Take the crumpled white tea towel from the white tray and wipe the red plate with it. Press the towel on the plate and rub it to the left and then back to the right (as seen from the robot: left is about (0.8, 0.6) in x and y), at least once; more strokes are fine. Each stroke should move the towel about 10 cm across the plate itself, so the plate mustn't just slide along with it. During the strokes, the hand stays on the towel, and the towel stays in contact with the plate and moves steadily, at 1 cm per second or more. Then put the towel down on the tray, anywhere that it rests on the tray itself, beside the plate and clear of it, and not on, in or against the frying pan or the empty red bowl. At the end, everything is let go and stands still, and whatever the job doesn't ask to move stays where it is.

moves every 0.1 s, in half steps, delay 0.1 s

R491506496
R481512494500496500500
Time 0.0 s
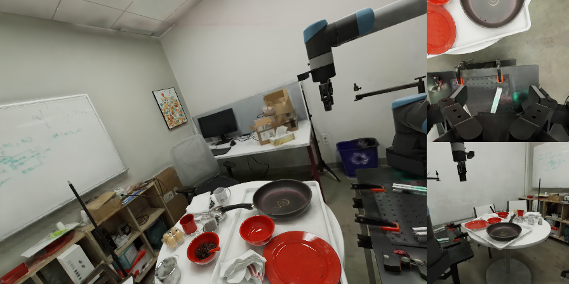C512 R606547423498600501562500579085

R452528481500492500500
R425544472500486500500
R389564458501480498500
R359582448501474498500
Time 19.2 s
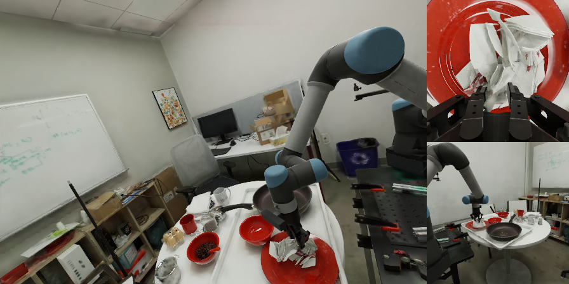C512 R528648385500600500459500591026

R501504518
R500504509
R501502503
R501502503
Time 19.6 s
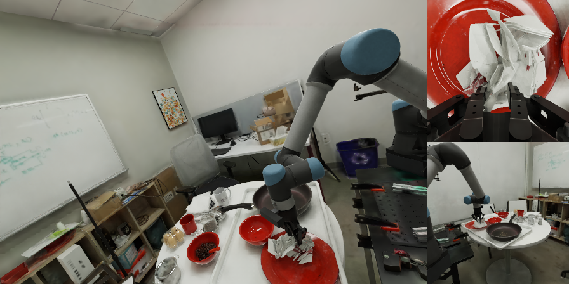C512 R528648389500600500459500591026

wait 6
R495488496
R491476492
R471444481
R453412468500502500490
R418404447501508503490
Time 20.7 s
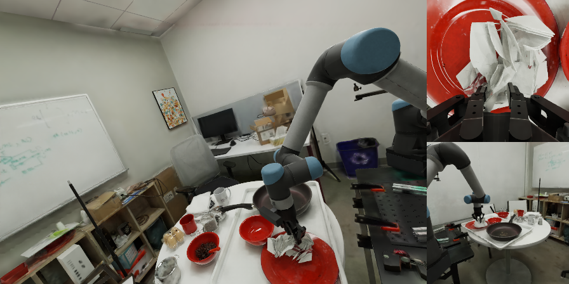C512 R527646388501600500459500591026

R391404429501514503490
R356418415501522503490
R331434407501528503490
R309456428499536502490
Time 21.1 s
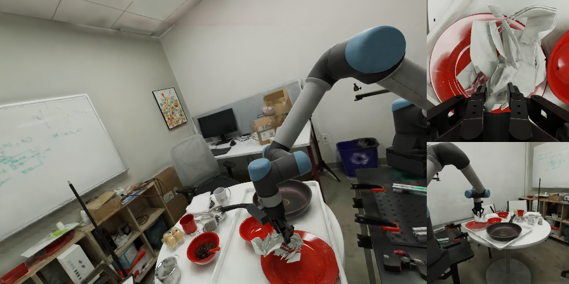C512 R515635382501600500464500593026

R297472451499542502490
R304488480499542502490
R314500502499540502490
R345522511500534500490
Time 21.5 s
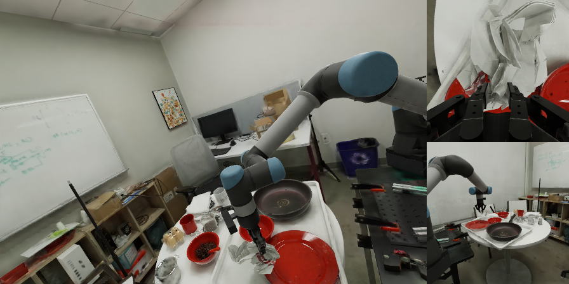C512 R492631376501600500480500598026

R371542516500528500490
R409566515500518500490
R437584510500512500490
R460588507499506502490
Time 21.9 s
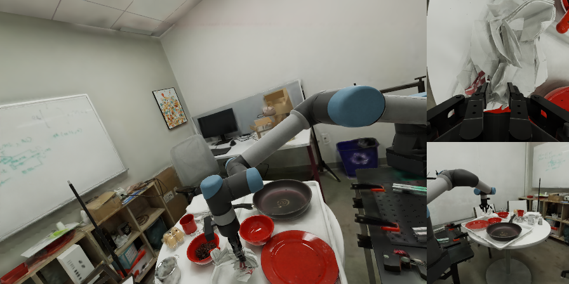C512 R476636377501600500492500600026

R477584503
R487570501
R492556499
R494538499
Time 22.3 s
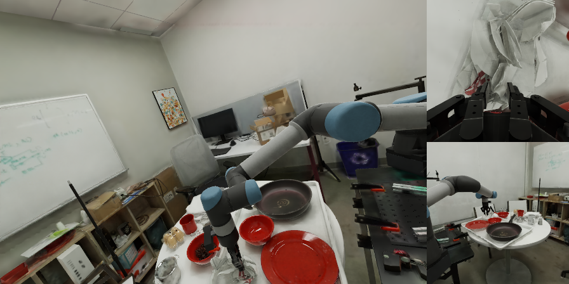C512 R472645378501600500494500600026

R494524498
R496514498
R496510498
R496508498
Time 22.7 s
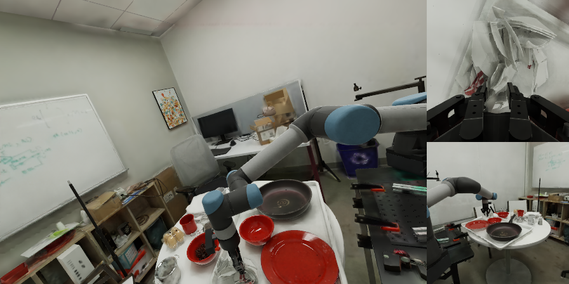C512 R472648378500600500494500600026

R498508499
R498506499
R498506499
R501506498
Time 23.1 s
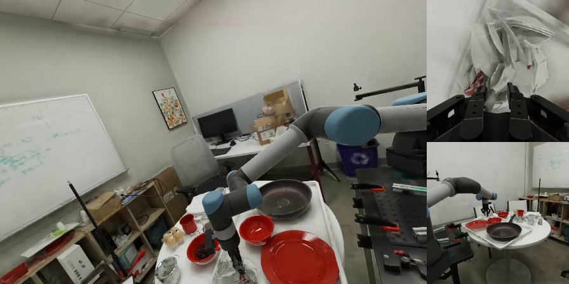C512 R472649378500600500494500600026

R501506498
R501506498
R501506498
R501506498
R501506498
R501506498
R501506498
R501504498501500498540
R501504498501500498540
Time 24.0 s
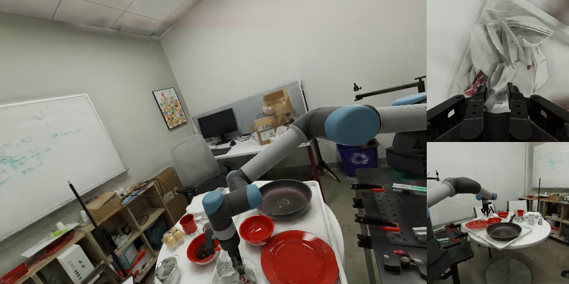C512 R472649378500600500494500600026

R501504498501500498540
R501504498500500500540
R501502498500500500540
R501498498500500500537
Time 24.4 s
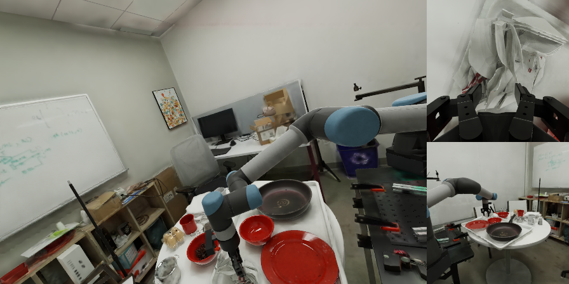C512 R472649378501600500494500600055

R501488498500500500523
R501478498500500500519
R499448497500500500512
R498420499
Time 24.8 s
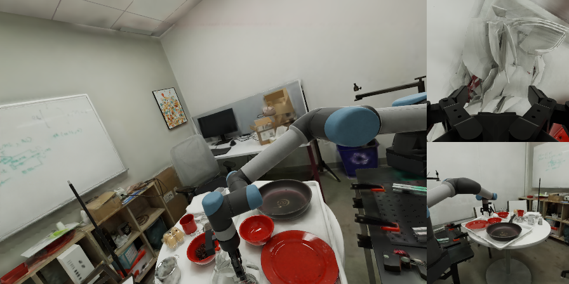C512 R472649378501600500494500600084

R496386498
R496362498
R494360498
R494366498
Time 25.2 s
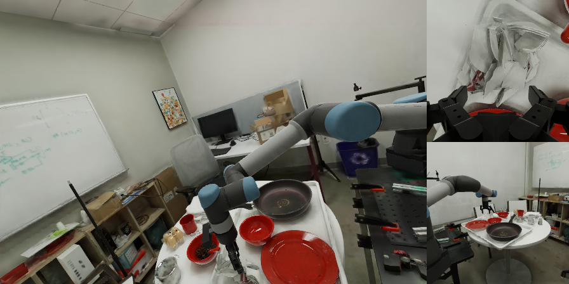C512 R472640378502600500494500600085

R494390498
R496410498
R496434498
R496452498
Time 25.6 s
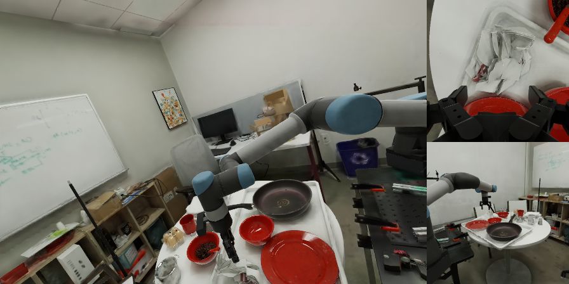C512 R472628378502600500494500600085

R496464498
R494472498
R494476498
R494478498
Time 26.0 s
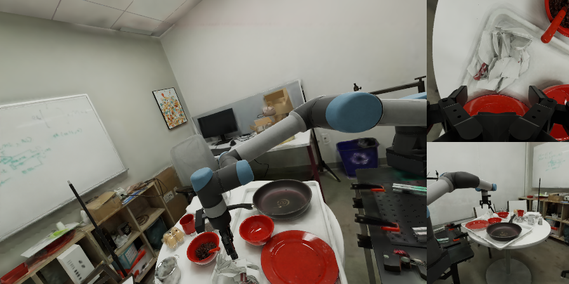C512 R472626378502600500494500600085

R496484498
R498490499
hold
hold
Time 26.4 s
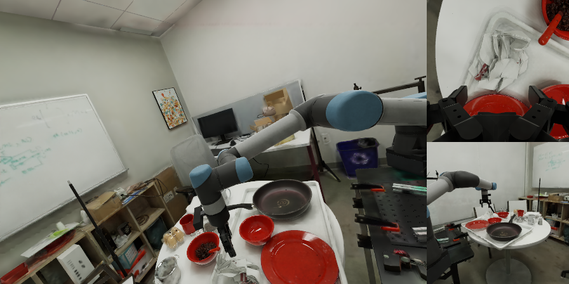C512 R471623378501600500494500600085

R501504498
R503506499
R503506499
R502506501
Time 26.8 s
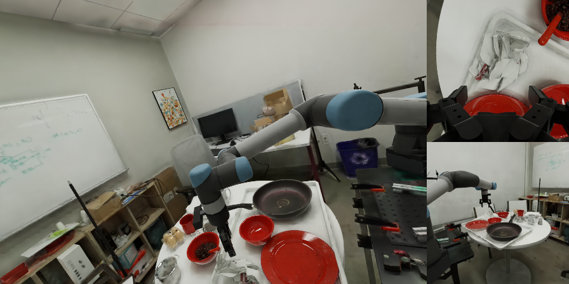C512 R471622378500600500494500600085

R502506501
R500504500
hold
hold
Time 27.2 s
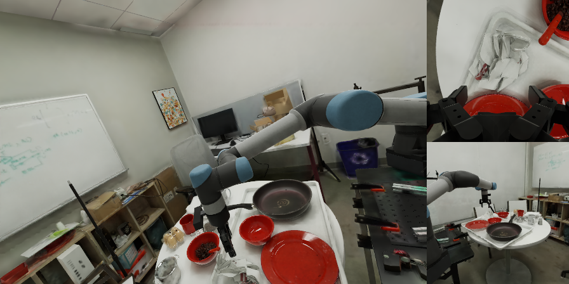C512 R472623378501600500494500600085

hold
hold
hold
R500504500
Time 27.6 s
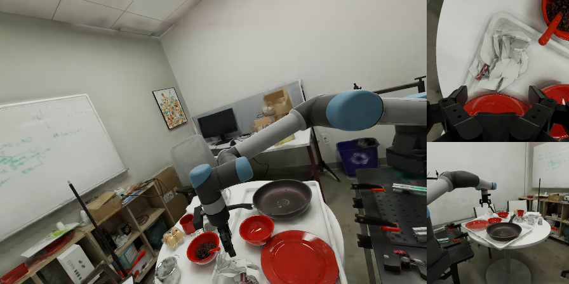C512 R471623378500600500494500600085

R502504501
R502504501
done
